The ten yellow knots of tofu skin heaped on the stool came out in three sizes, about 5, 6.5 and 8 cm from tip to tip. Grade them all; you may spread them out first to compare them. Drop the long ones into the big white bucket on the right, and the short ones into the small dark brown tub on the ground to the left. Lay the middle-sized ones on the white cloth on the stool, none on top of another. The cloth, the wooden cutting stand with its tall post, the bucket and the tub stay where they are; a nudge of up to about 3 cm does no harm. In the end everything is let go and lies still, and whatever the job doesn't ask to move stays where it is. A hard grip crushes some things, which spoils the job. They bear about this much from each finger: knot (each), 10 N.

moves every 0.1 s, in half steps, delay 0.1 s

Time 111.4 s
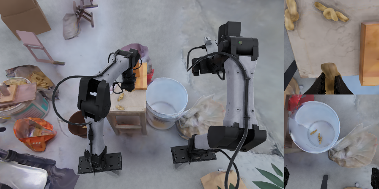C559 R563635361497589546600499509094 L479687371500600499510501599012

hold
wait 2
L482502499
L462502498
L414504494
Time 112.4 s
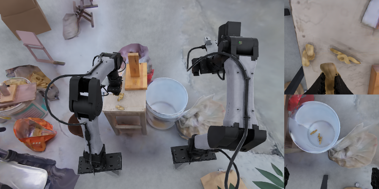C559 R563635361497589546600499509094 L457692368499600491506509599012

L346492503518512497500
L346504501516514499500
L346510503516514499500
L346522505514514501500
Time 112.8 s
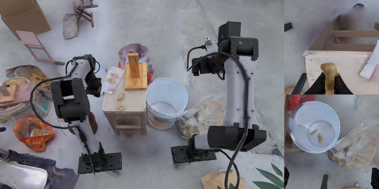C559 R563635361497589546600499509094 L430693366501600493504507600012

L348538505512514501500
L352562507508514502500
L352574513510514504500
L357586521512512505500
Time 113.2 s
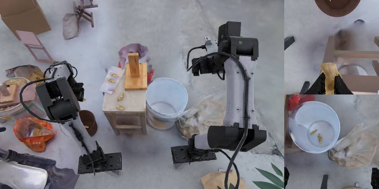C559 R563635361497589546600499509094 L406700363504600493505507600012

L361592524514512507500
L375608526514512507500
L385622525514510509500
L403634524514508509500
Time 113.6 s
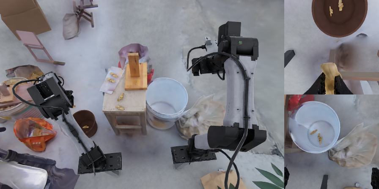C559 R563635361497589546600499509094 L386718362505600493507507600012

L415642528515508511500
L431628531515506511500
L443614533515504511500
L453576532515504513500
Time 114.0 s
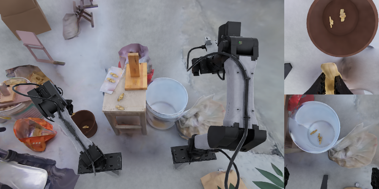C559 R563635361497589546600499509094 L377742361507599492509507599012

L459548532515502513500
L465520530513502511531
L469506525511500512531
L475500521510500510516
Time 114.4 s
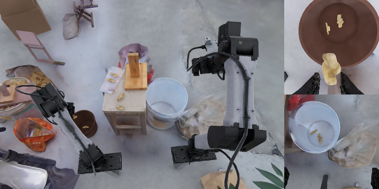C559 R563635361497589546600499509094 L375750362505600495511505599035

L479500515508498508500
L481500513506498508500
L482500511506498506500
L484500509504498506500
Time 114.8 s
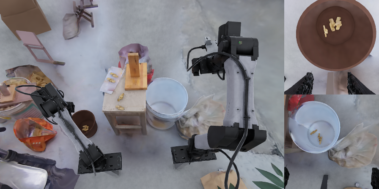C559 R563635361497589546600499509094 L374750364503600497511503599042

L488500507
L494500504
L496500502
hold
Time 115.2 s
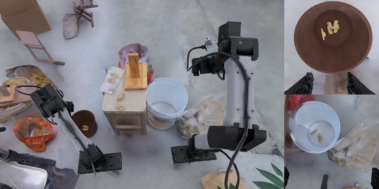C559 R563635361497589546600499509094 L372750365502600499510501599042

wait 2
L504480498
L510460498
L530410497500502500500
L548360494
L570314493500504500500
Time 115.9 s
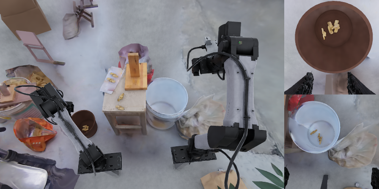C559 R563635361497589546600499509094 L373748363502600498510502599042

L584294500502506502500
L612310491500508500500
L633336472494508496500
L650360459490508492500
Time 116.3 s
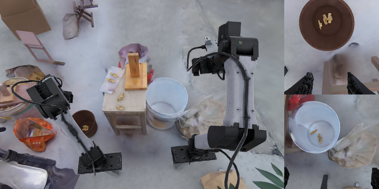C559 R563635361497589546600499509094 L384718367498600503515497599042

L656372455490506492500
L666384454490506494500
L672394452492506494500
L678414450492504494500
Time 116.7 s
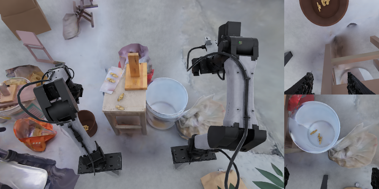C559 R563635361497589546600499509094 L407699365499600502523498597042

L680428446492502496500
L680452444490500496500
L678468444492500496500
L656490447492498498500
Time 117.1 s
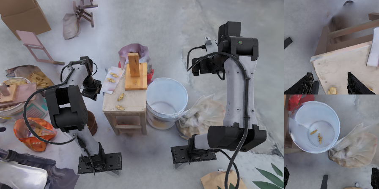C559 R563635361497589546600499509094 L436690363500600502531498595042

L634506450492494498500
L598518457494492498500
L574526465498492500500
L547526476500492500500
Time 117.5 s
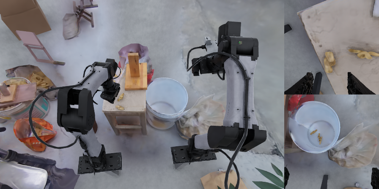C559 R563635361497589546600499509094 L458692358500600498535502594042

L529522483500494500500
L516512489
L507510488
L503510484
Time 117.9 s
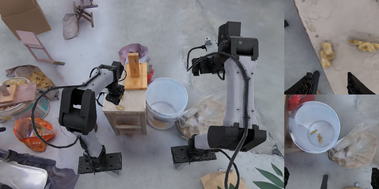C559 R563635361497589546600499509094 L462694357500600500533500595042

L503510482
L503508480
L503508480
L501506484
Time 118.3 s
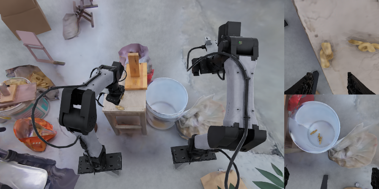C559 R563635361497589546600499509094 L463695357500600499532501595042

L502500490
L500498496
L500496496
L500496498
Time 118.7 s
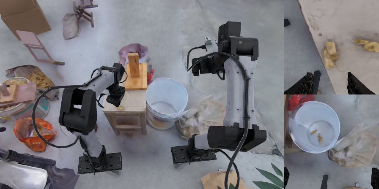C559 R563635361497589546600499509094 L463695355500600498532502595042

L500496498
L500494498
L500496498
L500496498
L500496500
L498494500
L498494500
L498496500
L500496500
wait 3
L498512500
L496526500
L496542500500502500500
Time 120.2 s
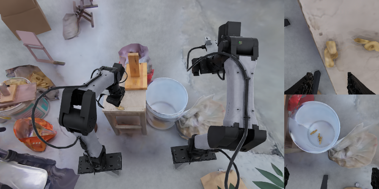C559 R563635361497589546600499509094 L463696355500600498532502595042

L498550506
L501550514
L501544518506504498500
L501542518
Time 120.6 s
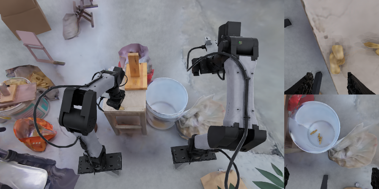C559 R563635361497589546600499509094 L463700353500600497532503595042

L501542516
L501542514
L501544512
L500542510
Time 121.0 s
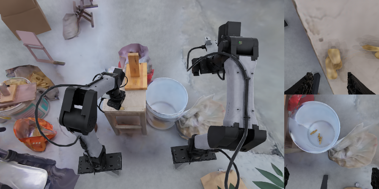C559 R563635361497589546600499509094 L463703354500600499533500595042

L500540510
L500538510
L498534508
L498530506
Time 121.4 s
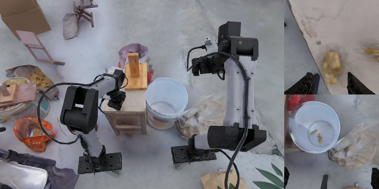C559 R563635361497589546600499509094 L463705355500600500533500595042

L498528506
L498526506
L498526504
L498526504
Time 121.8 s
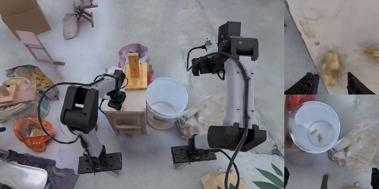C559 R563635361497589546600499509094 L463706355500600500533500594042

L498522504
L498512504
L498504504
hold
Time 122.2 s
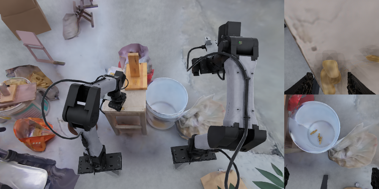C559 R563635361497589546600499509094 L463709355500600499534501594042

hold
hold
hold
L500500498498500500469
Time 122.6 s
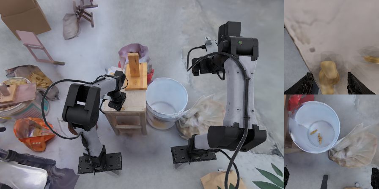C559 R563635361497589546600499509094 L463709356500600499534501594042

L500500498498500500469
L500500498498500500484
hold
hold
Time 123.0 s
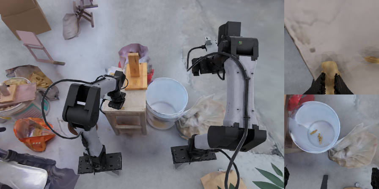C559 R563635361497589546600499509094 L463709355500600499534501594013

hold
L500480498
L500462498
L496422500
L494384506
L469370519
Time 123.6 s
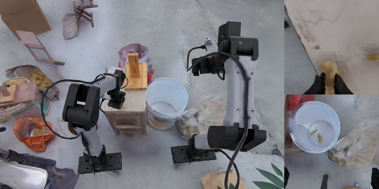C559 R563635361497589546600499509094 L463705355499600496534504594013

L443370523
L425408519
L423444514
L446470504496506500500
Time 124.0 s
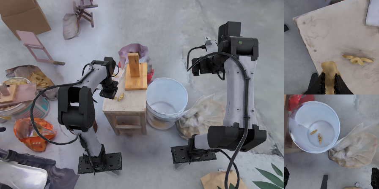C559 R563635361497589546600499509094 L453690362500600500531500595013

L466484506498508500500
L488490503498508500500
L498490504500506498500
L500488504
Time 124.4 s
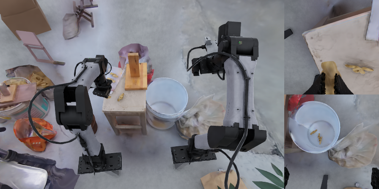C559 R563635361497589546600499509094 L447689362500600498533502594013

L502488506
L502488506
L504488506
L504490504
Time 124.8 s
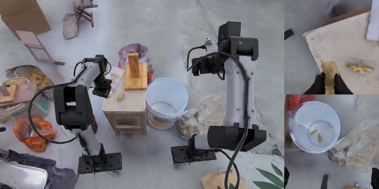C559 R563635361497589546600499509094 L447688363500600498534502594013

L504494502
L504496500
L504496500
hold
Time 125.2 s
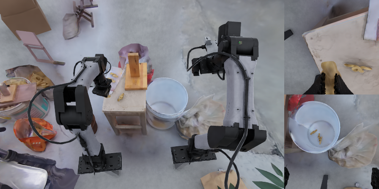C559 R563635361497589546600499509094 L447687363500600498534502594013

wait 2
L480500501
L460500500
L410504500
L370508500
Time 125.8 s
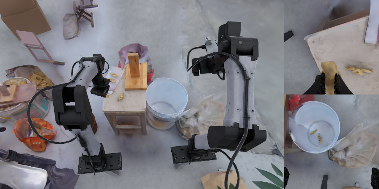C559 R563635361497589546600499509094 L443687363500600498533502594013

L344522499
L336536502500508500500
L344562505500512500500
L348578513504514502500
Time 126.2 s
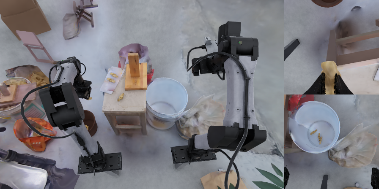C559 R563635361497589546600499509094 L417691361501600496528504596013

L363602518508514504500
L371618522510514504500
L391638527510514506500
L403654528510512508500
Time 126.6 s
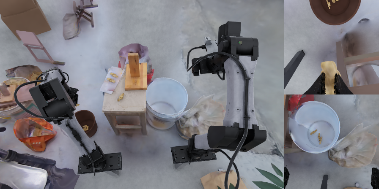C559 R563635361497589546600499509094 L396707359504600493530505595013

L423664530512510507500
L433668529512508509500
L447652526512504509500
L457636526513504511500
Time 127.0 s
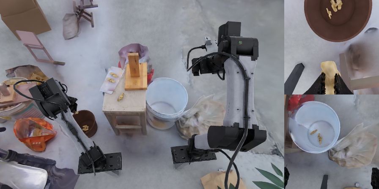C559 R563635361497589546600499509094 L387733359505600493533505594013

L465594528515502511500
L467562530515502511500
L473530525512500509531
L477516521510500510531
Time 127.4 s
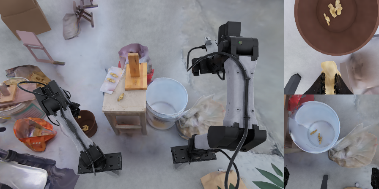C559 R563635361497589546600499509094 L385748360504600495534503594020

L483512513506500508516
L488512507504500506500
L490512504
L490512504
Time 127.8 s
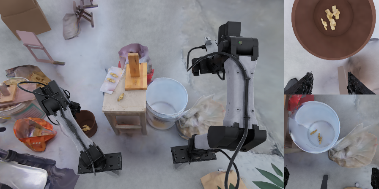C559 R563635361497589546600499509094 L383749362502600498534502594043

L494512502
L496510498
L498506498
L500502496
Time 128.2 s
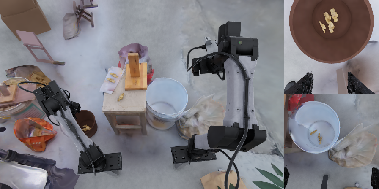C559 R563635361497589546600499509094 L382750363501600499534500594043

L502502496
L502502496
L502502496
L502502494
L502502496
L502502496
L502502496
L502500496
L502500496
L502500496
L502500496
L502500496
L502500496
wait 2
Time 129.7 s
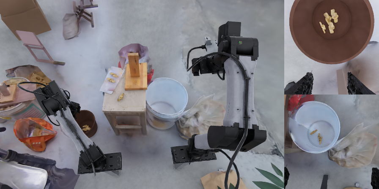C559 R563635361497589546600499509094 L382750363501600499534500594043

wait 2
L504480500
L508460502
L524412503500508500500
L535362512502518502500
L547316524506534504500
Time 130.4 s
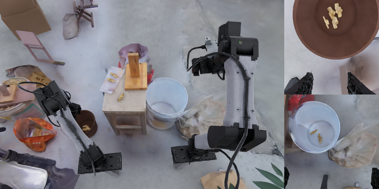C559 R563635361497589546600499509094 L385748359503600495535503594043

L560298535508550506500
L583312526504564502500
L603332509498572498500
L620352500496580496500
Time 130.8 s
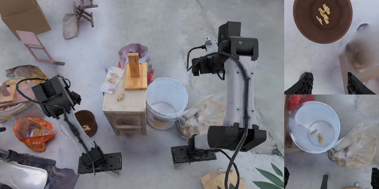C559 R563635361497589546600499509094 L393721365499600500556500583043

L628358500496584498500
L638364506500588498500
L645370509500590498500
L651384515502590498500
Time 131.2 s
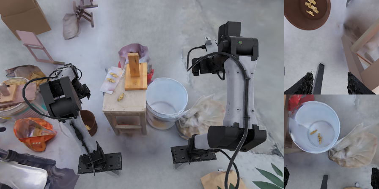C559 R563635361497589546600499509094 L414704366500600497585501552043

L655396519504590498500
L659418515506588498500
L661434515506584498500
L645456513508578498500
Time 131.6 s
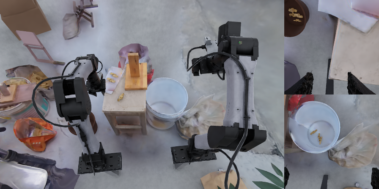C559 R563635361497589546600499509094 L439694369499600495600501507043

L629472518508572496500
L597494516508562496500
L577512516506556496500
L551518518506538496500
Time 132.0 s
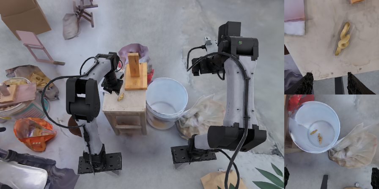C559 R563635361497589546600499509094 L460693369498600496594500466043

L537518520506524496500
L525508519508514496500
L521502515506508496500
L517500513506506496500
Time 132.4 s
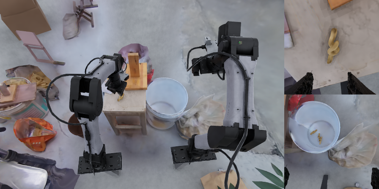C559 R563635361497589546600499509094 L462695371498600496591500459043

L516498509506504498500
L516498509506504498500
L514498509504504498500
L512498507
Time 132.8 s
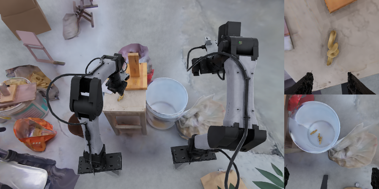C559 R563635361497589546600499509094 L462695371498600497591500458043

L508498506
L506498506
L504498506
L502498504
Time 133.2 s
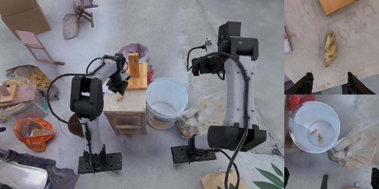C559 R563635361497589546600499509094 L463696371499600498590500457043

L502496504
L502496504
L500496504
L500496504
L500496504
L500496502
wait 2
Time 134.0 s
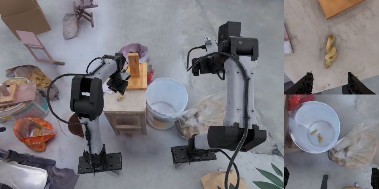C559 R563635361497589546600499509094 L463695372499600499590501457043

hold
L500514500500504500493
L500528500500510500493
L500544500500512500495
L500556496498514500500
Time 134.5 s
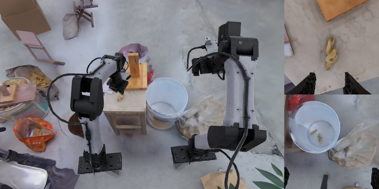C559 R563635361497589546600499509094 L464696373499600500589501455036

L498556492498512500500
L498546494498510500500
L498536496500508500500
L498532498
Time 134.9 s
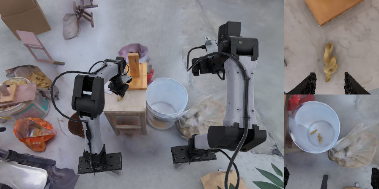C559 R563635361497589546600499509094 L464703373499600499586501450036

L498532492
L498534490
L498530490
L498528490
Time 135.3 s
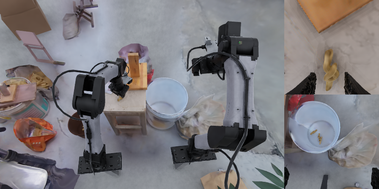C559 R563635361497589546600499509094 L464705373499600500586501448036

L498528490
L495522488
L495520488
L495516488
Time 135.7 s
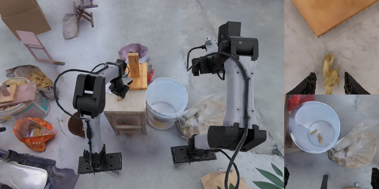C559 R563635361497589546600499509094 L464707374499600500586501448036

L495514488
L495514486
L495516486
L497512488
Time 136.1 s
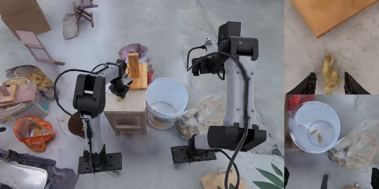C559 R563635361497589546600499509094 L464708373499600500585501448036

L498508494
hold
hold
hold
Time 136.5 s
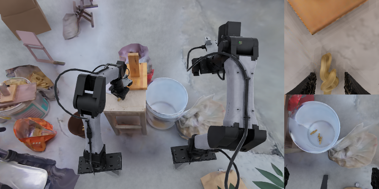C559 R563635361497589546600499509094 L464709372499600499585500448036

L498500498500500500476
L500500498500500500476
L500498500500500500487
hold
